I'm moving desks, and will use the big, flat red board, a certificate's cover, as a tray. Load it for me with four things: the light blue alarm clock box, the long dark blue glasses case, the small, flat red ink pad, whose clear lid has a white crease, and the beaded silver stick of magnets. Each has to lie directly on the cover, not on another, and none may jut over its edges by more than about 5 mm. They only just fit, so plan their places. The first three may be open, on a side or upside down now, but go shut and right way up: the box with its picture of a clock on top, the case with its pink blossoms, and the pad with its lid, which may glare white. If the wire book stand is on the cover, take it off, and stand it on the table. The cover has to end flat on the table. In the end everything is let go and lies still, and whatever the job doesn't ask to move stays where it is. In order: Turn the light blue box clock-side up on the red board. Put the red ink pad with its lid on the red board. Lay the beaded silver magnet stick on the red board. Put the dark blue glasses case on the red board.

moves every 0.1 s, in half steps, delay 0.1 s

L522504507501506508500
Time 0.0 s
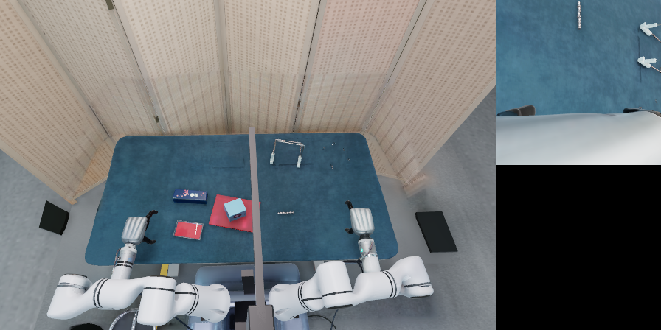C558 R611786365459581543497452588104e625715288 L408785352557577530503461592105e383711281

L543506513505512516500
L565506520507516518500
L569508522509518523500
L553504517505514514500
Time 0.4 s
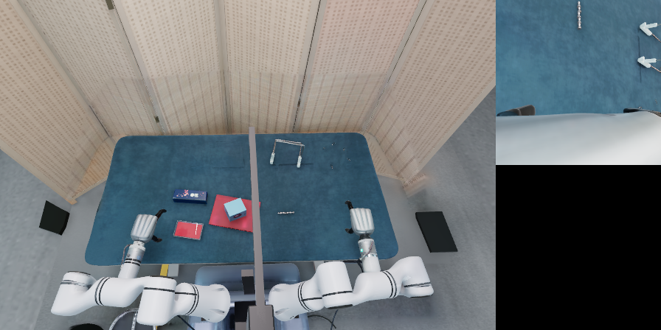C558 R611786365459581543497452588104e625715288 L417787355548583529517459590105e384713283

L553504515505512514500
L563506520507516522500
L555504516505514514500
L553504517505512514500
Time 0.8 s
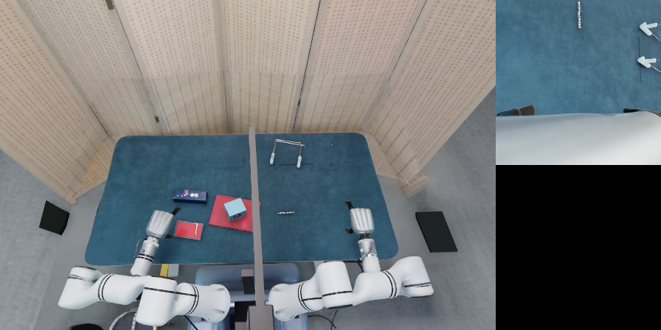C558 R611786365459581543497452588104e625715288 L428788358538588528531459586105e385717288

L563508520507516520500
L555504516505514514500
L553506515505512516500
L563508520507516520500
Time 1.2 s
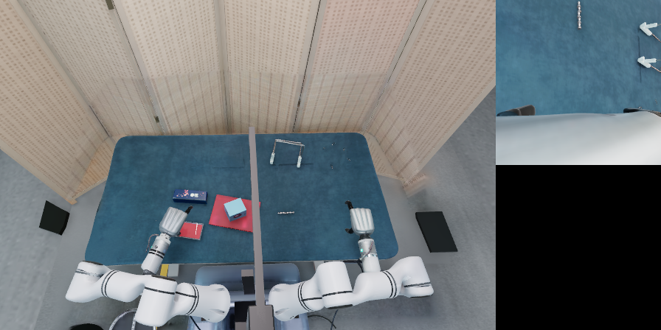C558 R611786365459581543497452588104e625715288 L440790362526592529547462580105e387721293

L555504516505514512500
L551504517505512516500
L563508520507516522500
L557504516505514514500
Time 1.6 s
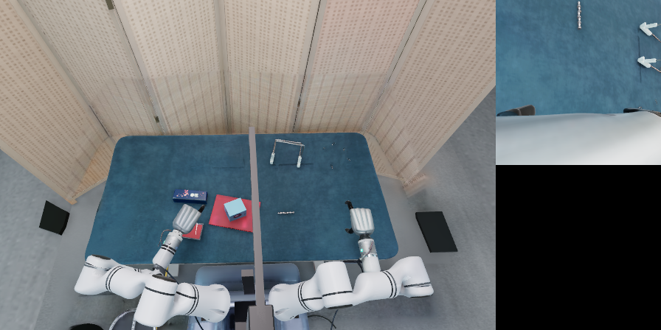C558 R611786365459581543497452588104e625715288 L452791366515594531561467572105e391724299

L553506515505512516500
L561508520507516522500
L555504514503514514500
L553506515503512514500
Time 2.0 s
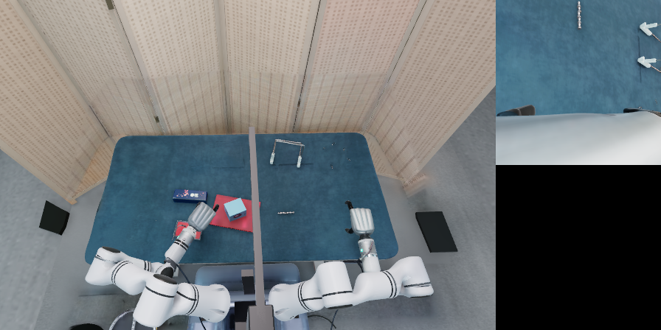C558 R611786365459581543497452588104e625715288 L461793368506594533570472565105e395727305

L563508520507516520500
L555504516505514514500
L551506515505512516500
L561510520506514524500
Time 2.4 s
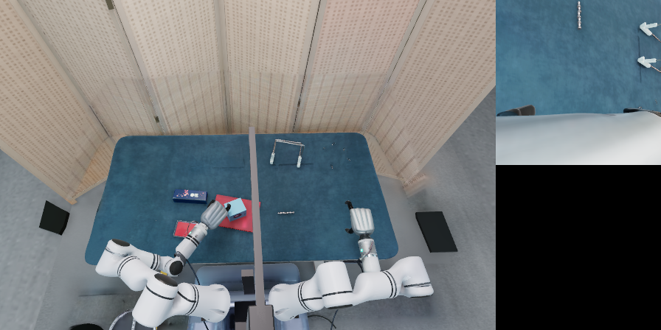C558 R611786365459581543497452588104e625715288 L472794372497593537580480557105e400729311

L555506514503514516500
L545506513503512512500
L541506517505510516500
L545504511503510512500
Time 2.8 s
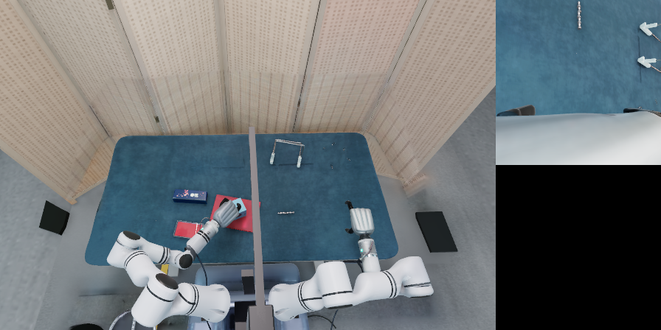C558 R611786365459581543497452588104e625715288 L483796375487590541587491548105e407730318

L535504510501508510500
L520502507502504506500
L516500505502504504500
L516502505502504506500
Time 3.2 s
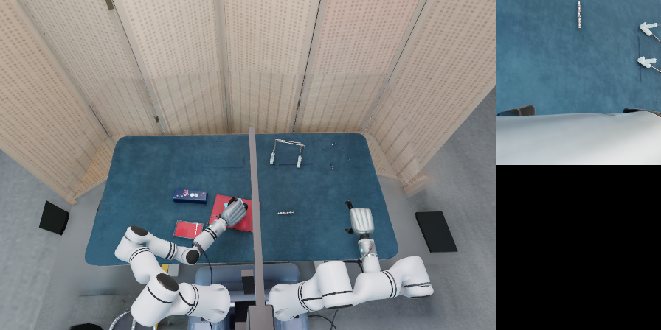C558 R611786365459581543497452588104e625715288 L488796377484589543590495544105e411730322

L518502505502504506500
L516502505502504504500
L514500505502504504500
L514500505502504504500
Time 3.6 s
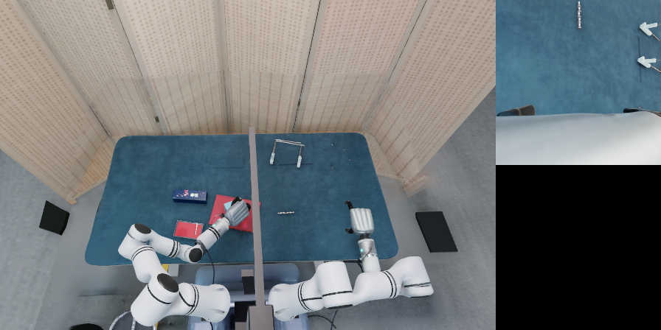C558 R611786365459581543497452588104e625715288 L491797378482588544591498542105e414730324

L514500505502504504500
L512502505
L508500503
hold
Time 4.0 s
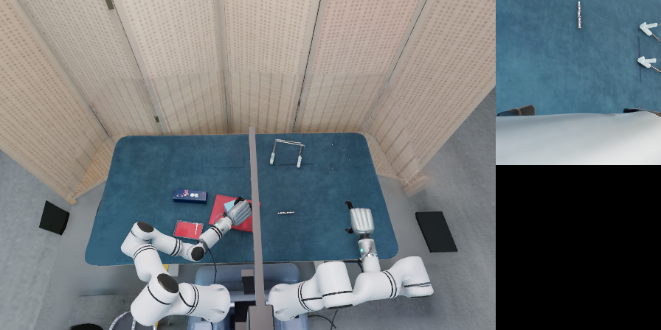C558 R611786365459581543497452588104e625715288 L493797378480587546592500540105e415730325

hold
hold
L502512500
L500526500
L498540498
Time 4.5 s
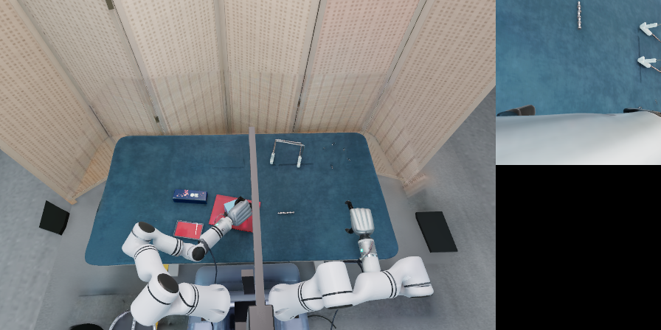C558 R611786365459581543497452588104e625715288 L493799379481587546592499540105e416731325

L500546498
L500542498
L500536498
L498520498500500502460
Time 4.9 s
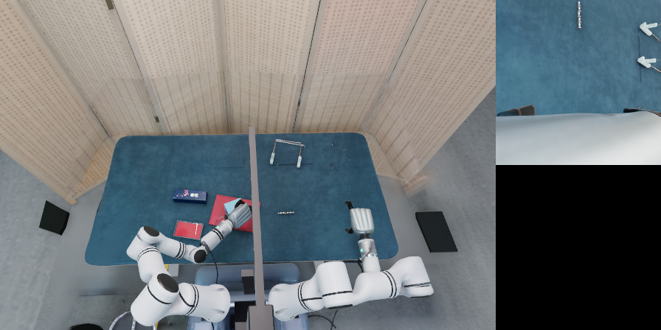C558 R611786365459581543497452588104e625715288 L493807379481587546592499540105e419736323

L498508496500500502460
L500502498500500500460
L500502498500500500460
L500502498500500500460
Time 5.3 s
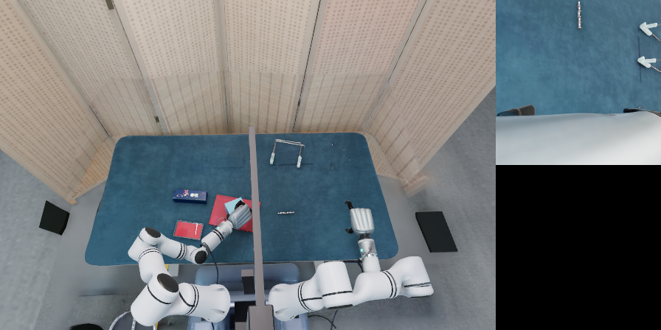C558 R611786365459581543497452588104e625715288 L493808379480586546592500540082e419737323

L500486498
L500468498
L498454504
L497452508
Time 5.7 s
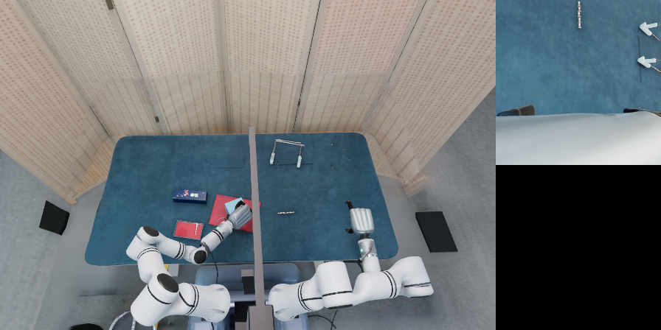C558 R611786365459581543497452588104e625715288 L493804377480587545592501540082e418734324

L497470508
L498488506
L500496504
L500496504
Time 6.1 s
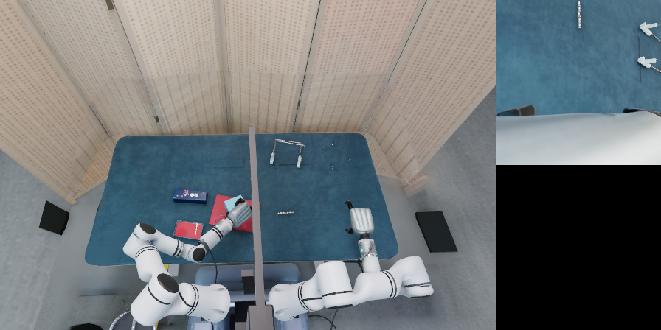C558 R611786365459581543497452588104e625715288 L493800378480587545592500540082e417732325

L500494504
L500494504
L500496504
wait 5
L502496502494496494490
L504492504487492485490
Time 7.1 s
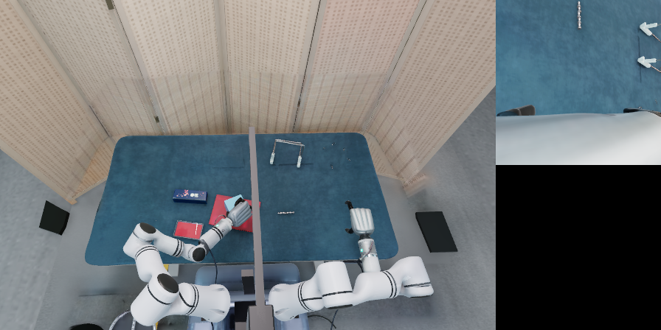C558 R611786365459581543497452588104e625715288 L493799379481588544591499541082e416731325

L508490505483488479490
L508488505481486477490
L508490505478484475490
L508490506478484475490
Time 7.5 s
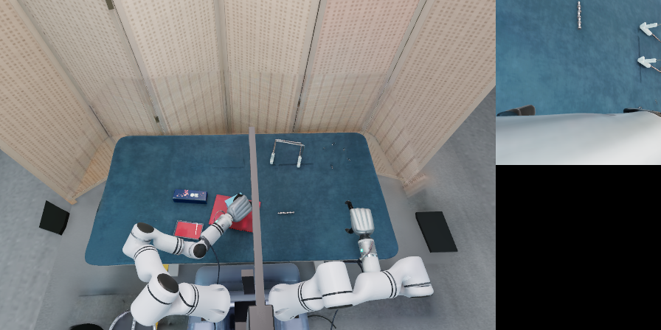C558 R611786365459581543497452588104e625715288 L495797380491594533587491549082e415731325

L508490505480484475490
L508490505480484475490
L508494505478486475490
L508496505480486475490
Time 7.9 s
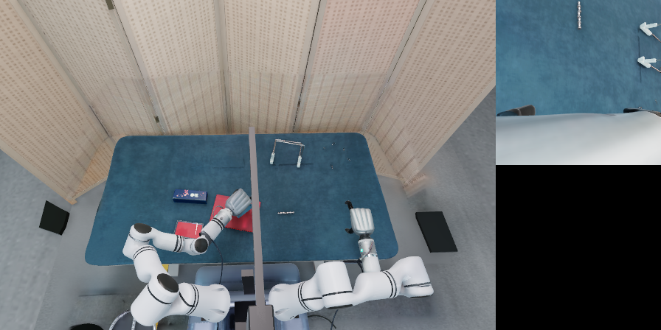C558 R611786365459581543497452588104e625715288 L497794382507598518578483561082e415731324

L506500504480484475490
L508504505478484475490
L508506505478486475490
L508506505480486475490
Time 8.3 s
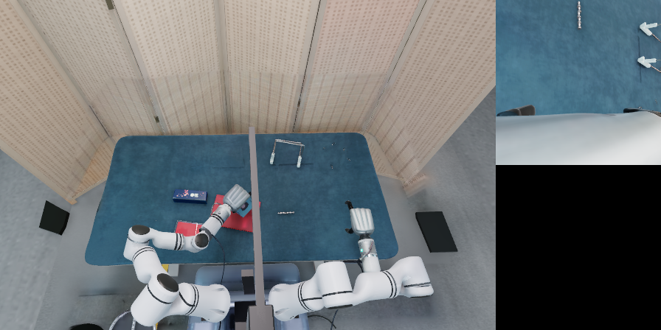C558 R611786365459581543497452588104e625715288 L498794383525597505566479572082e414732323

L508506503480484475490
L510504503480484475490
L510504503478486475490
L510506505478486475490
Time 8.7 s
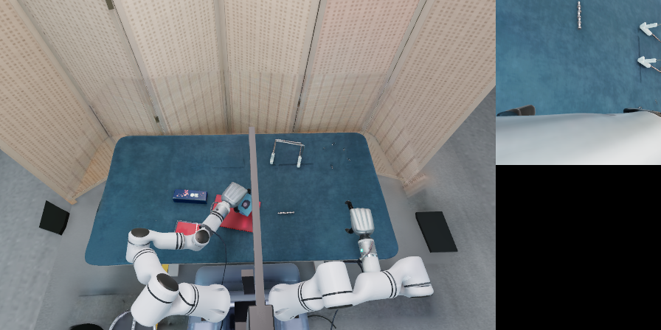C558 R611786365459581543497452588104e625715288 L500794385545589494552480583082e414735321

L510508505480486475490
L510510503480486475490
L510514503478484473490
L510518503478484473490
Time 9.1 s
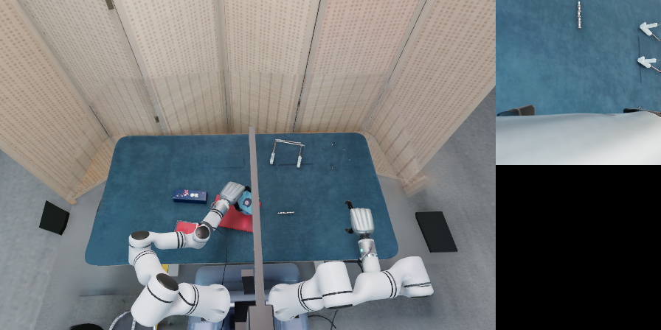C558 R611786365459581543497452588104e625715288 L501795387560580488540483590082e415737319

L510520503478486475490
L510518503480486475490
L508512499487492485490
L508510497489494487490
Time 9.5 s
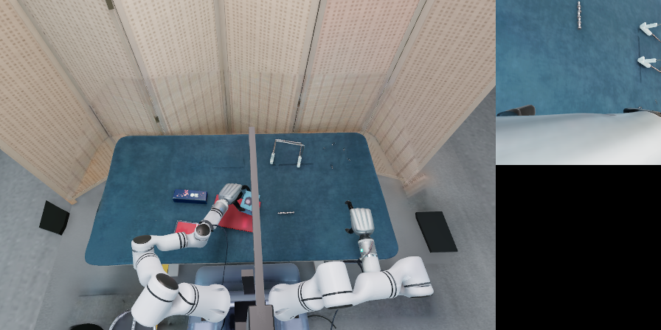C558 R611786365459581543497452588104e625715288 L503799388574566485528490595082e416741317

L510510501487492483490
L508512501487492483490
L506508498491494489490
L506508498491494489490
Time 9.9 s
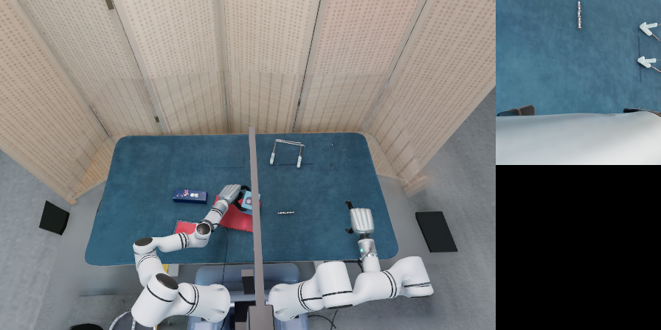C558 R611786365459581543497452588104e625715288 L504800389580558485522494597082e418743316

L508510501487492483490
L506510498491494487490
L504504496496498496490
L504500496
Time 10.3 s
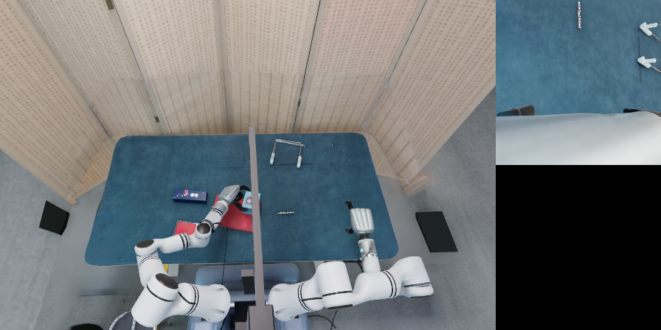C558 R611786365459581543497452588104e625715288 L504802389585551486517498598082e419745315

L502500496
L504500496
L504500496
L502500496
L502500496
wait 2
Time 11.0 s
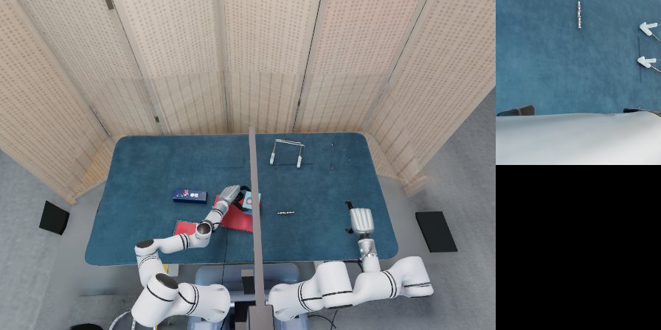C558 R611786365459581543497452588104e625715288 L505802389585550485518499598082e419745314

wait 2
L498510498
L494522498502502500490
L494528498
L496526500
L500516500
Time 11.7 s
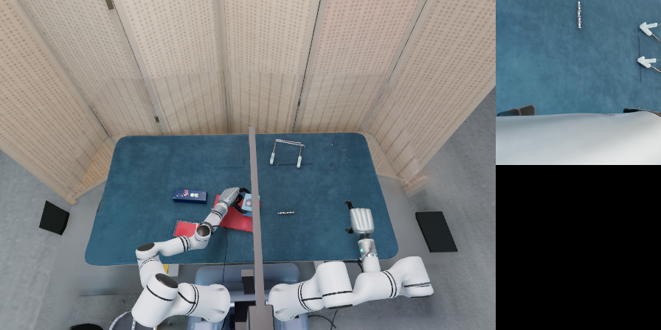C558 R611786365459581543497452588104e625715288 L504807388585550485518498598082e420748312

L500510502
L500504502500500500519
L500502502500500500519e499494508
L498502502500500500515
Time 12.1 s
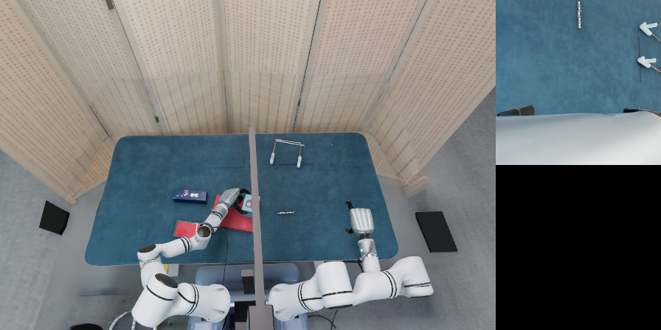C558 R611786365459581543497452588104e625715288 L505808388586549485518499598089e421749311

L496502502502500502505
L496502502
hold
hold
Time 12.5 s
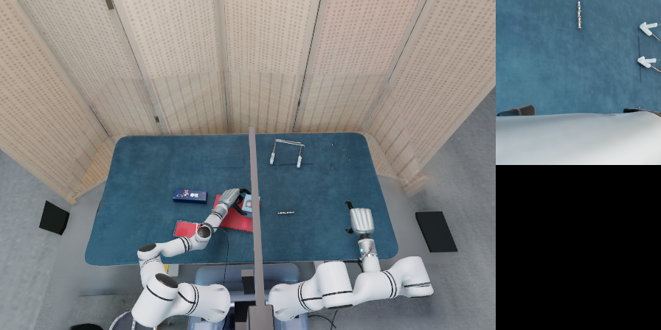C558 R611786365459581543497452588104e625715288 L504808388585550485518498598091e420748312

L498480500
L498458500
L478452495501500508500
L457458485501498516500
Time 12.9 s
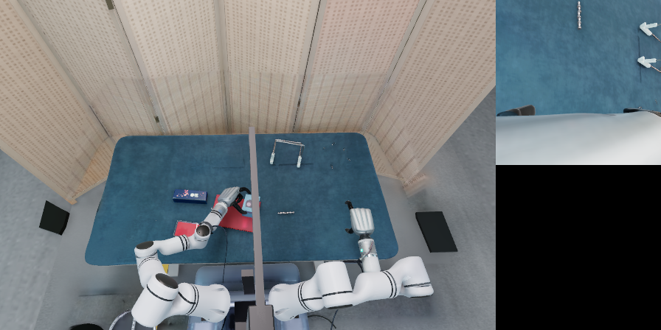C558 R611786365459581543497452588104e625715288 L503803388585551485519498598091e417745314

L439474480503496520505
L433490478503498522505
L435498478503498520500
L437500478503496520500
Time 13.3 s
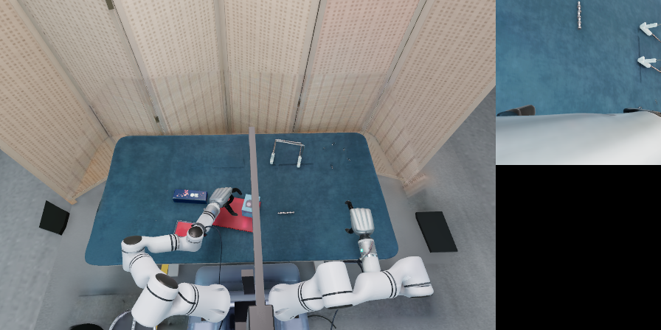C558 R611786365459581543497452588104e625715288 L492798383576563487518498598093e409736315

L434504474503498522500e472468498
L435504476503498522500e474468498
L435508478505498522505
L435512476503498522505
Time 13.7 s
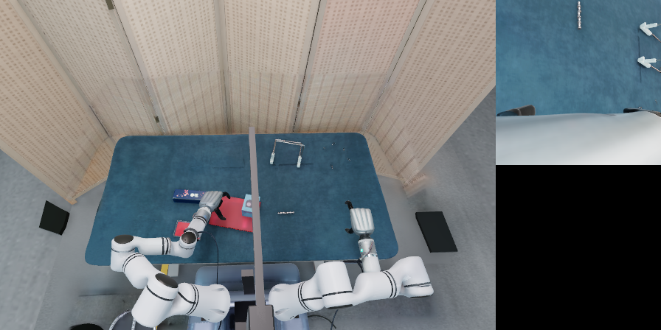C558 R611786365459581543497452588104e625715288 L479798378565575489518499598093e403731314

L433514476503498522500
L437514476505498522500
L436516474505498522500
L437514476503498520500
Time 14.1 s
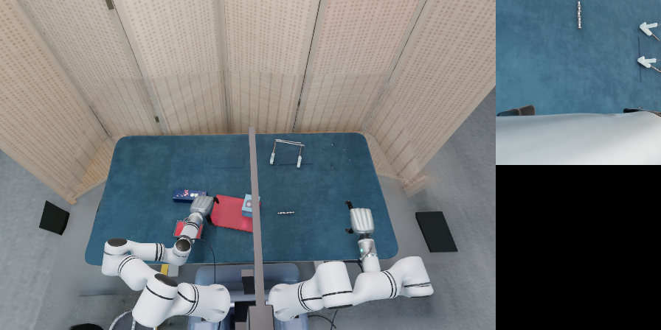C558 R611786365459581543497452588104e625715288 L465802372550586492517499599094e399729310

L437518476503498522505
L437522476503498522505
L441524476503498520500
L443524478503498520500
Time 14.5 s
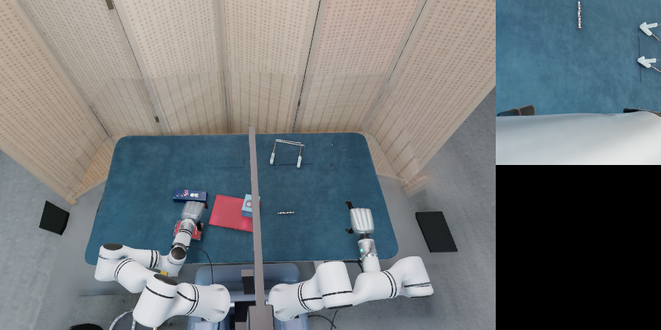C558 R611786365459581543497452588104e625715288 L453806368538592494516500599096e396728306

L449526479503498518500
L459522481503500514500
L467518484501500512500
L480510493502500506500
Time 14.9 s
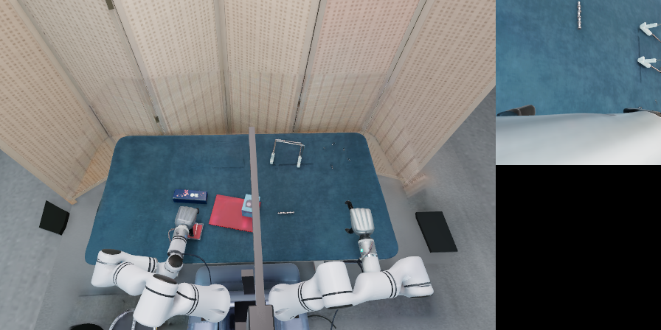C558 R611786365459581543497452588104e625715288 L444810364526596496515500599096e395730303

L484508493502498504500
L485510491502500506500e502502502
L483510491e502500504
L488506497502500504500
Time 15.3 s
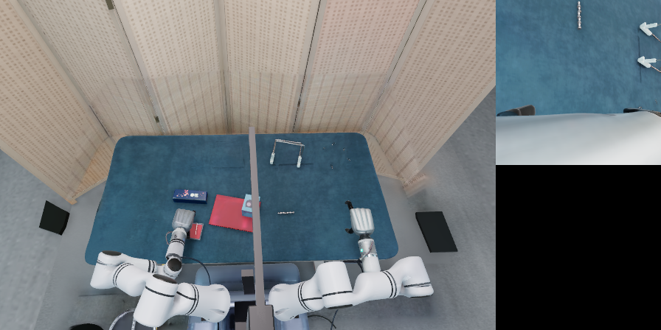C558 R611786365459581543497452588104e625715288 L440812362522597497515500599096e395730302

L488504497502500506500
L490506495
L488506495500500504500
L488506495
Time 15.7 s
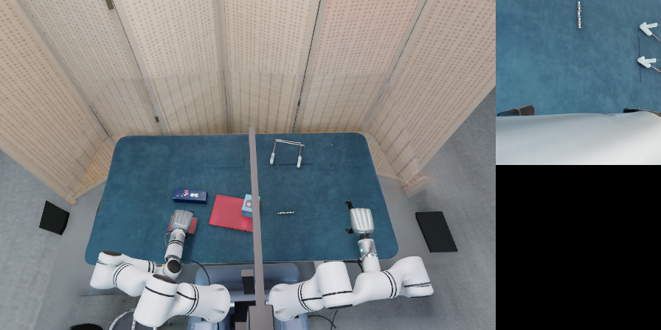C558 R611786365459581543497452588104e625715288 L437814362518598498515500599096e395730302

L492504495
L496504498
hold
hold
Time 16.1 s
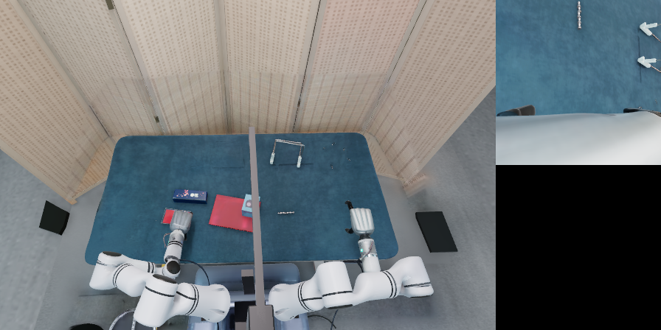C558 R611786365459581543497452588104e625715289 L436814361518598498515500599096e395730301

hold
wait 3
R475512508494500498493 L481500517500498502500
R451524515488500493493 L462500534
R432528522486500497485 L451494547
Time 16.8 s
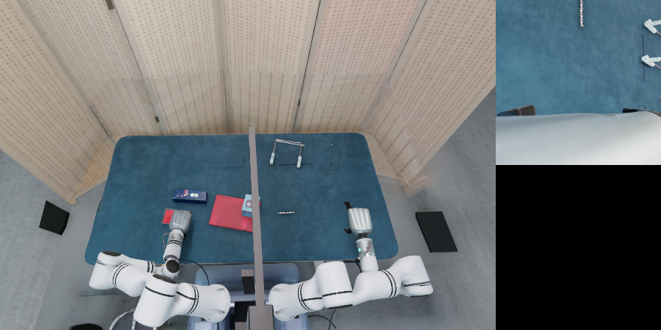C558 R607789366463584540495456590099e625716290 L433815364518598498514500599096e394729302

R432528522486500497488 L453496547
R437526520488500497500 L459496543
R459516513492500501500 L476496527
R465514510494500502488 L485496519
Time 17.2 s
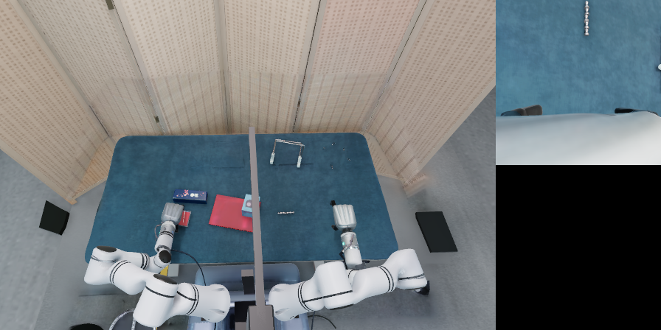C558 R597794369466588533495463593086e623718295 L425815371517598498514500599096e393724304

R469514510492500497488 L487498517
R463512510492500499500 L485496517
R473510508 L489496513
R476508506496500502500 L491496513
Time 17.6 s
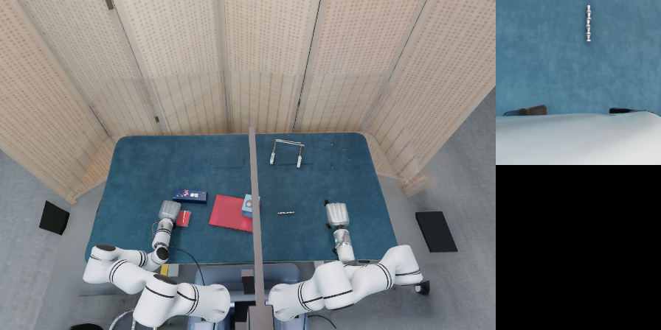C558 R591796371467590529494468595074e622720298 L422815374517598497514500599096e393722305

R482508505 L493496512
R484504507498500500500 L495496510
R486506505 L493496510
R484504505498500500500 L493494510
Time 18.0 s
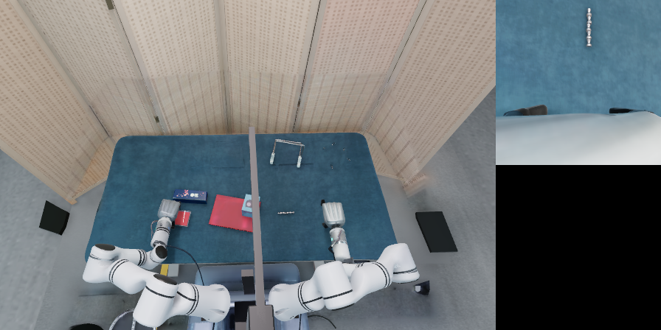C558 R589798372468591527494470595074e621721300 L421815375517598497514500599096e392722305

R486506503 L495494510
R488504503498500502500 L497496510
R494502502 L497496508
R496498502 L500496506
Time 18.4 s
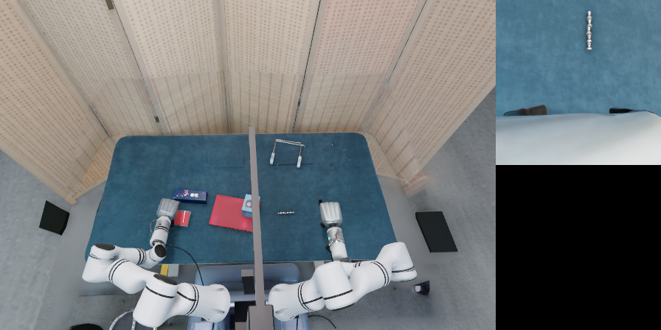C558 R587799372468591526495471596074e620722301 L420815376517598497514500599096e392721305

R500498502 L500496504
L500496504
L500496504
L500498504
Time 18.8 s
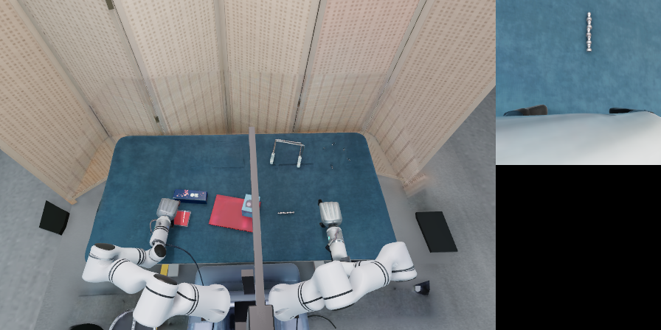C558 R587798373468591526495471596074e620722301 L420814376517599498514500599096e392721305

hold
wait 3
R486508505496500498500 L502510500
R473514508494500496500 L500522500500498500500
R457516509492500499491 L502528498
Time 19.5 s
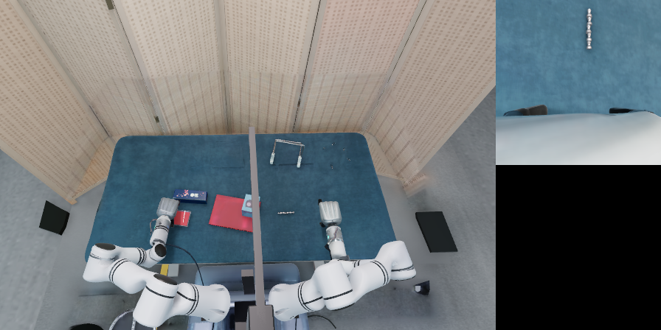C558 R585800374471593524494473596074e619723303 L420816377517599498514499599096e393723305

R457518511492500499491 L500530496
R451520515490500497491 L498522494
R445524515488500495494 L498516494
R439522516490500497491 L500510496500500500460
